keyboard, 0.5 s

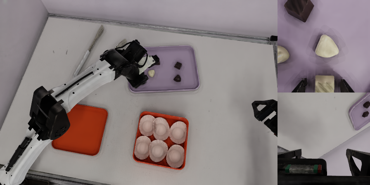R 390 583 158, -3 75 66, -78 -43 45, 90. L -1 742 359, 33 92 21, 53 0 -85, 45. Camera 758, -1 93 37, 100 1 0

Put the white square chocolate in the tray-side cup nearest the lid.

L> d1 x25
